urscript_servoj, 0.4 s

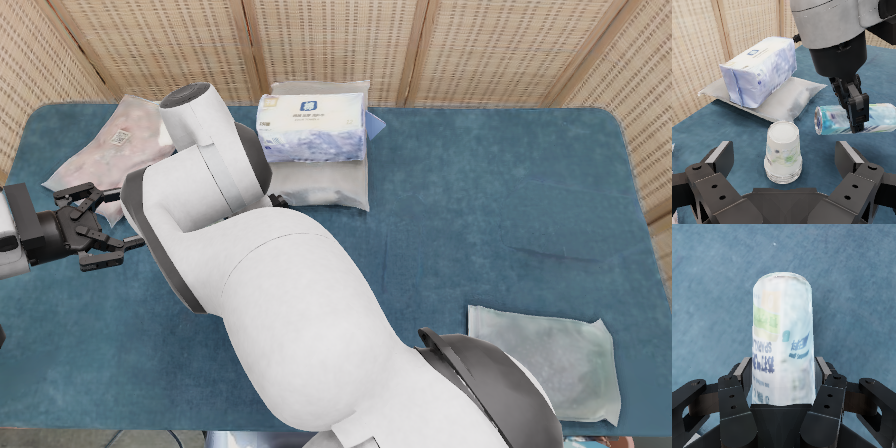R joints 45 41 -12 -85 7 103 131, 496 110 99, -31 -22 -93, -59 81 0, 51. L joints 52 9 -22 -137 -76 115 97, 512 316 192, 49 -76 -42, -84 -54 0, 85. Camera 245 -20 862, 37 0 -93, 5 -100 1
servoj([0.7884, 0.7132, -0.2056, -1.4862, 0.1274, 1.7936, 2.2826]) # right
rq_move(101) # right
servoj([0.8996, 0.1599, -0.3910, -2.3992, -1.3234, 2.0098, 1.6947]) # left
rq_move(1) # left

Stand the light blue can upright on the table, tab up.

servoj([0.7620, 0.6267, -0.1947, -1.5803, 0.1496, 1.8949, 2.1663]) # right
rq_move(221) # right
rq_move(0) # left
